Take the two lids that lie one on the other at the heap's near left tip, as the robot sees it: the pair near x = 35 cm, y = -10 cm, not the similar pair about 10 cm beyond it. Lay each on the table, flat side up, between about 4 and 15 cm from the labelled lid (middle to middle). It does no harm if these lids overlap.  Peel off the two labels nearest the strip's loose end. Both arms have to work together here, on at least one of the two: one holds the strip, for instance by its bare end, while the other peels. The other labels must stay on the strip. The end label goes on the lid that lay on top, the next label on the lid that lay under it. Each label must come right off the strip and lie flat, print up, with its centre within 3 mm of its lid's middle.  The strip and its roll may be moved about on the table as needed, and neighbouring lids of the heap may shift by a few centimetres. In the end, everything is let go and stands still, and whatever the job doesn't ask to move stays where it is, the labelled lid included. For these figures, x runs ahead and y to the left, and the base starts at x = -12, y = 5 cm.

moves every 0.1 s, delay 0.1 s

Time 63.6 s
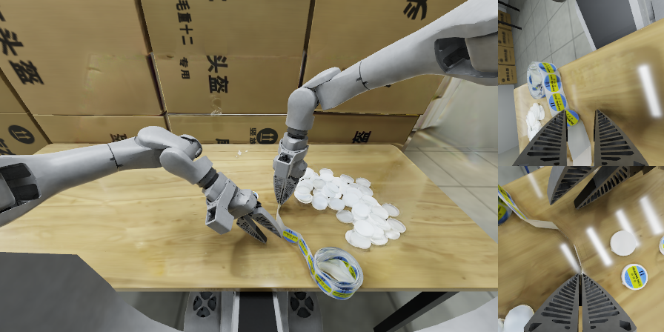C538 R527631367491599487411498545001e586511322 L517629332565574484428567520049e400541303 E500539

L510498496508510499500
L506498499505506499500
L505498499503505500500
L505500499504505500500
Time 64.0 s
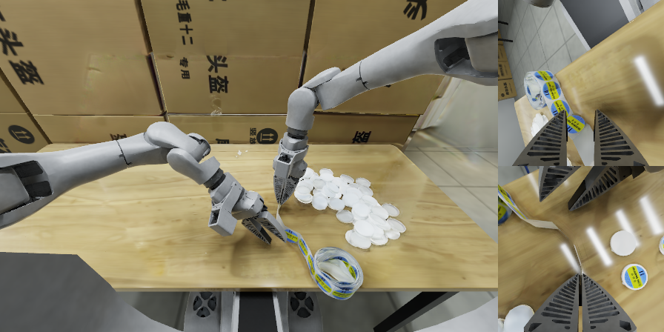C538 R527631367491599487411498545001e586511322 L520630331563575483431565533049e402541305 E500539

L506499499505506500500
L507499498505506500500
L507499498505506500500
L505497500503504499500
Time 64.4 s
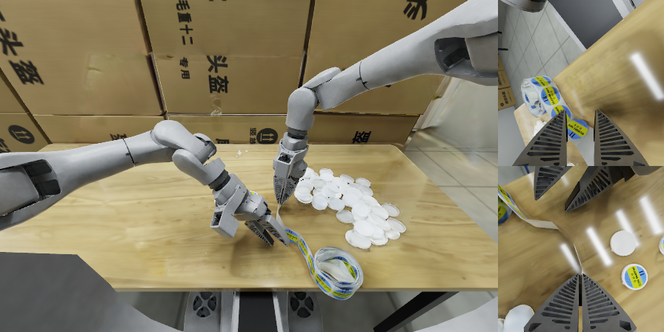C538 R527631367491599487411498545001e586511322 L521631329561577483434562542049e404542306 E500539

L503497501
L501498503
L500498504
L500498504
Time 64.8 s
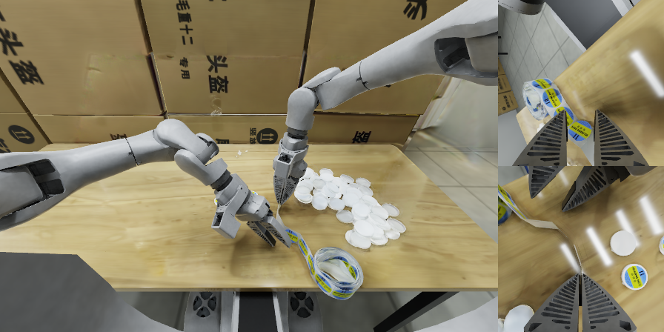C538 R527631367491599487411498545001e586511322 L522630329562577482435562544049e405542307 E500539

L500498504
L500499502
hold
hold
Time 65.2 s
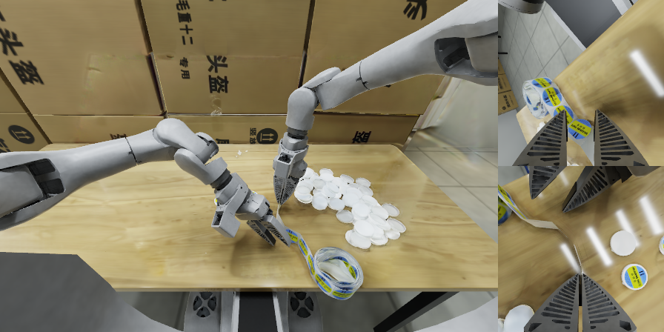C538 R527631367491599487411498545001e586511322 L522630330562577482435562544049e405542307 E500539

hold
L506502504500498501500
L512505506499496501500
L510504504498496501500
L508504503498496501500
L509504504498496501500
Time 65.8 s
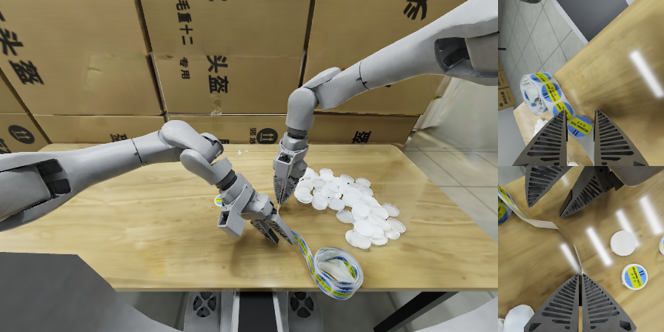C538 R527631367491599487411498545001e586511322 L525631332561577484433562540049e407543308 E500539

L509504504498496501500
L506503503
L505502503
L505501504
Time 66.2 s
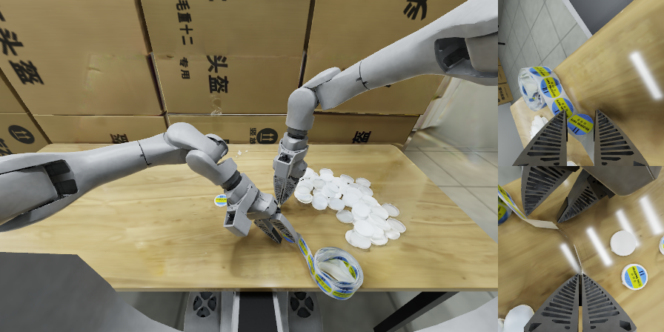C538 R527631367491599487411498545001e586511322 L528632333561578485431562537049e409544309 E500539

L504501503
L503501503
L503502503
L503502503
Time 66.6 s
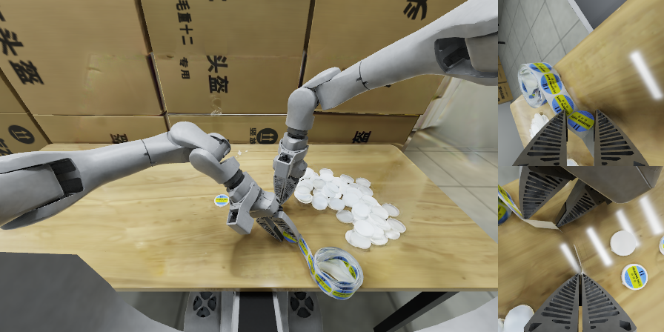C538 R527631367491599487411498545001e586511322 L529632335561578485431562537049e410544310 E500539

L502501501
hold
L500502498
L499502498
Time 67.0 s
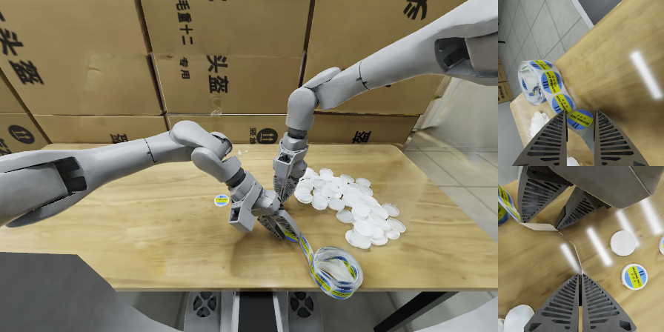C538 R527631367491599487411498545001e586511322 L530632335561578485431562537049e411544311 E500539

L499502498
L500501498
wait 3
L500501499498496502500
L501501498497493503500
L501500499498495502500
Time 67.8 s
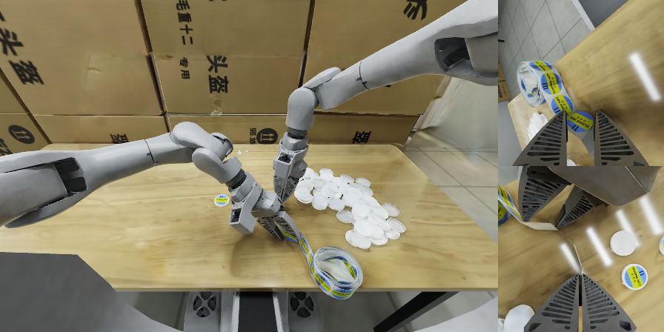C538 R527631367491599487411498545001e586511322 L530633335560579486428561533049e411544311 E500539

hold
hold
hold
hold
L500500501504500507500
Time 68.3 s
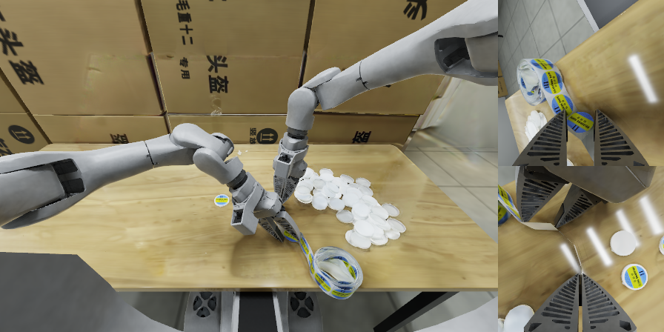C538 R527631367491599487411498545001e586511322 L530633334560579487427561531049e412544311 E500539

L500500501508501513500
L502497502510502516500
L503495503510501516500
L505494503507501508500
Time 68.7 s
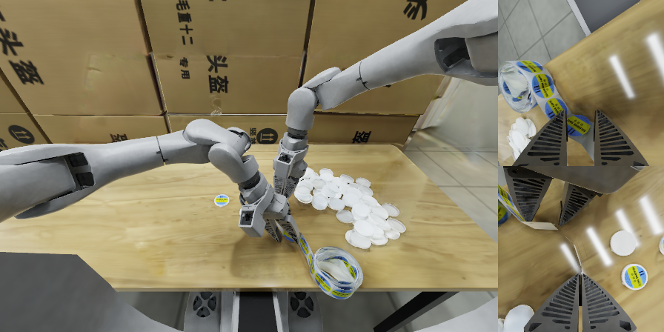C538 R527631367491599487411498545001e586511322 L529634334541591496416539537049e415542314 E500539

L505494502503501501500
L501498502
L501498503
L501498503
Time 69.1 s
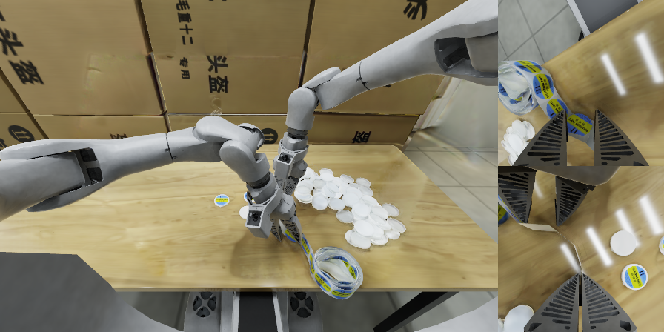C538 R527631367491599487411498545001e586511322 L530633334540592497416538539049e418541316 E500539

L501498503
L500499503
hold
hold
hold
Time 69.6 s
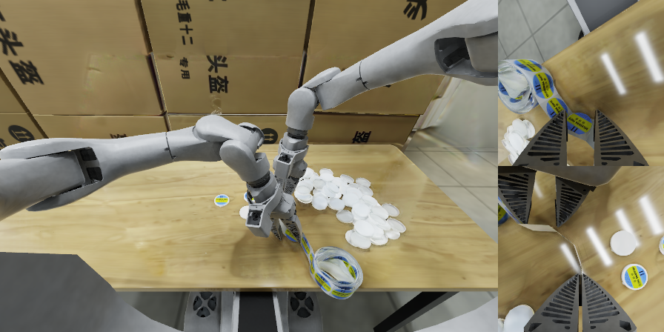C538 R527631367491599487411498545001e586511322 L530632335540592498416538539049e418541316 E500539

hold
L501500501
L501500501500501500500
L502499501
L502499501501502500500e501490504
Le501489504
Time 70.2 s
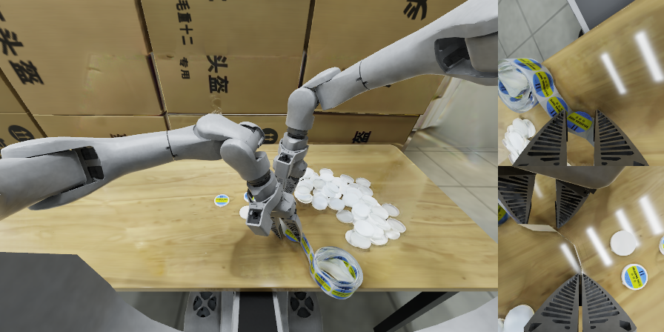C538 R527631367491599487411498545001e586511322 L530633335540592497417538541049e419540316 E500539

L500499503
L501500502
hold
L501501500
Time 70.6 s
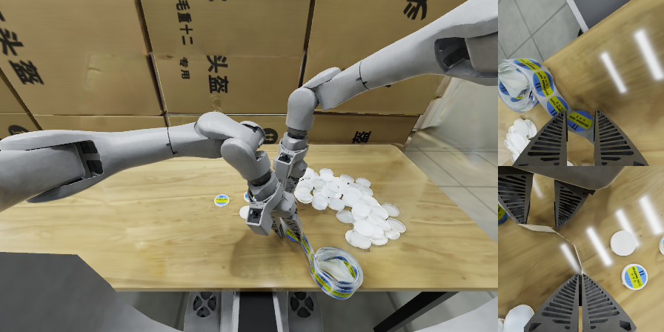C538 R527631367491599487411498545001e586511322 L531632335540592498417537541049e419537317 E500539

L500501501e500492503
Le500492503
L500498503
hold
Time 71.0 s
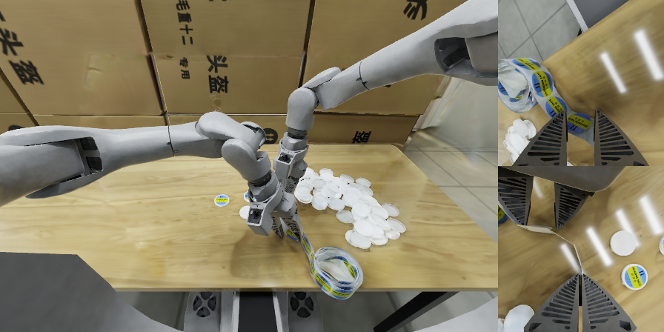C538 R527631367491599487411498545001e586511322 L531632336540592498417537542049e419536318 E500539

hold
hold
hold
hold
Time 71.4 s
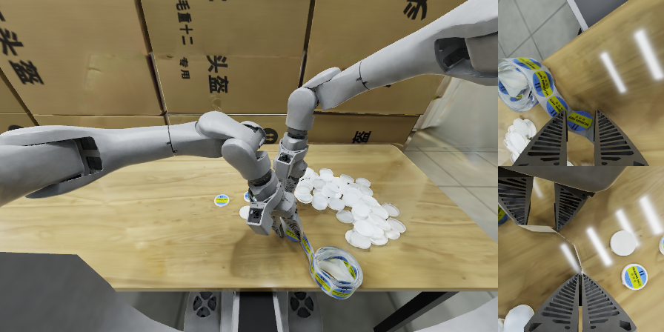C538 R527631367491599487411498545001e586511322 L531632336540592498417537541049e419536318 E500539

hold
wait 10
L500500500500500500508
L500500500500500500508
L500500500500500500505
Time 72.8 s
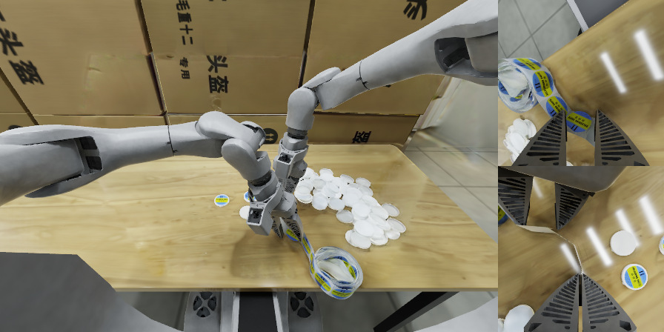C538 R527631367491599487411498545001e586511322 L531632336540592498417537541055e419536318 E500539

hold
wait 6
L499500499
L497500497
L496500495
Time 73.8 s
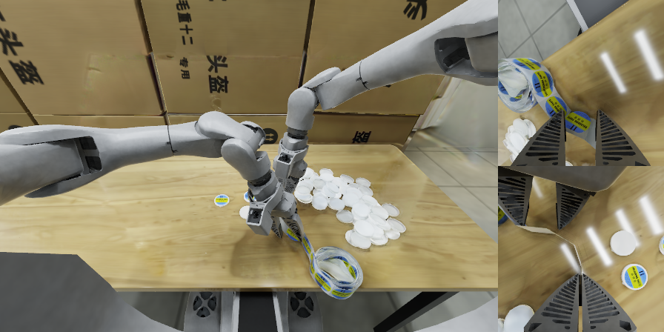C538 R527631367491599487411498545001e586511322 L530632335540592498417537541055e419536318 E500539

L495501495
R500500502 L493499496499506499500
R500500504 L493496498498511499500
R499500504 L494496501499509499500
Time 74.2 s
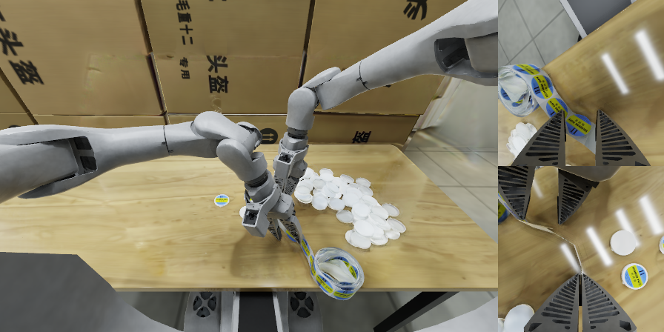C538 R528631368491599487411498545001e586511322 L528632333541591493421539546055e418535318 E500539

R499500503 L496496502500508500500
R499500503 L495496502500509500500
R498500504 L494495503500510499500
R498500503 L495497503500507499500
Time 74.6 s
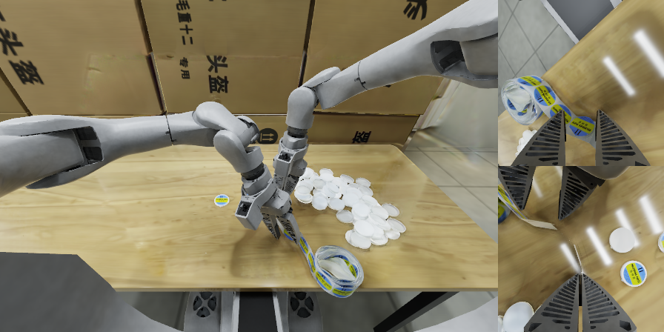C538 R528631370492599487411498545001e585512322 L527630333541590487427541554055e420532319 E500539

R498500503 L497499502501504500500
R499500505 L499500502
R499500503 L499500502e501494502
L499500502e501494502
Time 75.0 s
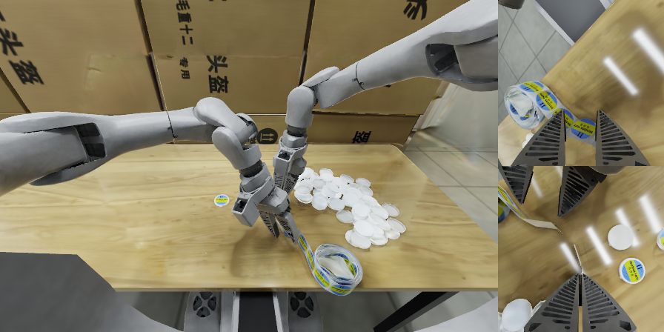C538 R528631371492599487411498545001e584513323 L526630333541590485429542557055e421531320 E500539

L499499504
hold
hold
hold
hold
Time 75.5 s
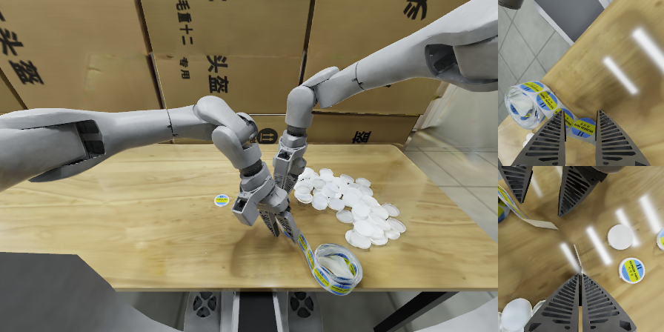C538 R528631371492599487411498545001e584513323 L526629334541590486429541557055e421530320 E500539

hold
hold
hold
L501502500496496495495
L502504501493492490495
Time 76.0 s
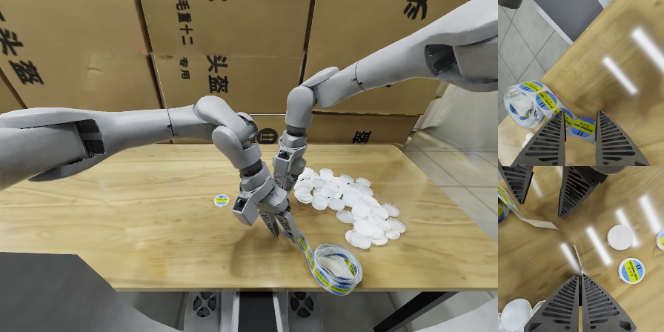C538 R527631371492599487411498545001e584513323 L527629334543589485429544556054e419531319 E500539

L499508501491489488495
L498510499490489488500
L499509501494493493500
L500507502497498498500
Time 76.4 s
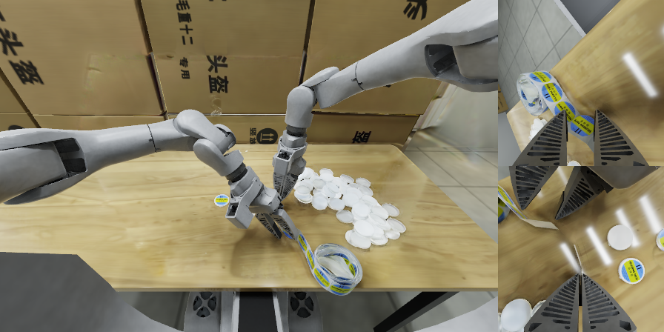C538 R527631371492599487411498545001e584513323 L527632335558580483431559542048e413536315 E500539

L502502502
L503500502
L503500504
L502500503
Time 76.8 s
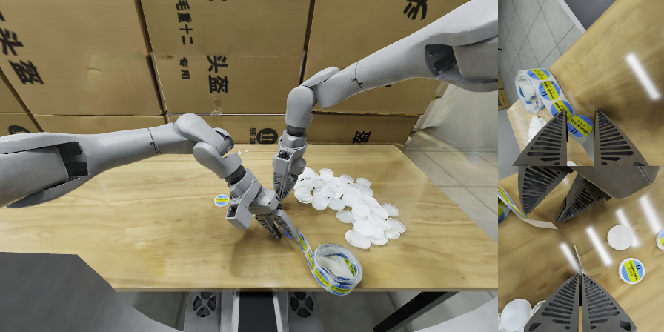C538 R527631371492599487411498545001e584513323 L528632336558579483431560541048e414538315 E500539

hold
hold
hold
hold
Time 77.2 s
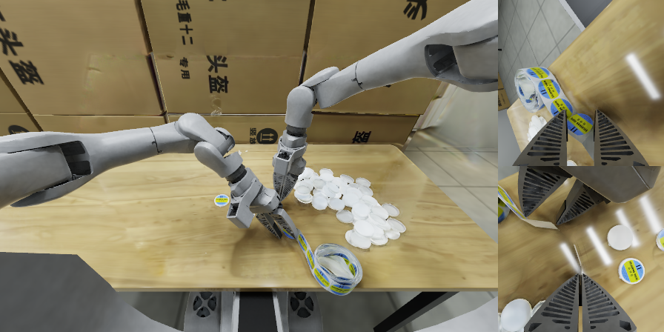C538 R527631371491599487411498545001e584513323 L528633336558579482431560541048e414537315 E500539

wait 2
L501500501
L502500502
L503499503
L503500503
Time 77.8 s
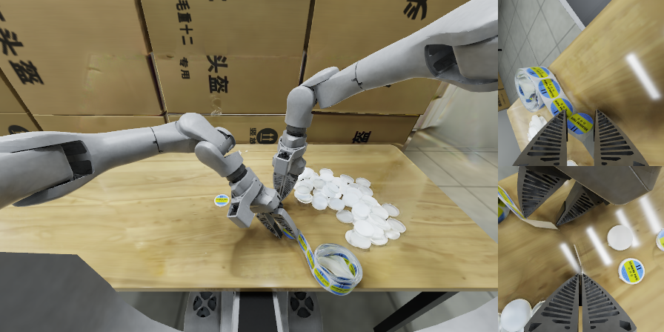C538 R527631371491599487411498545001e584513323 L529632337558579482431560541048e415537315 E500539

L502500502
L501500501
L501500501
hold
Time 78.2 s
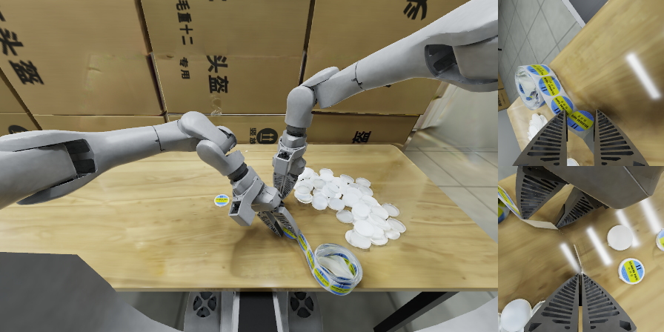C538 R527631371491599487411498545001e584513323 L529632338558579482431560541048e416537316 E500539

L501501500
hold
Le500495502
Le500495502
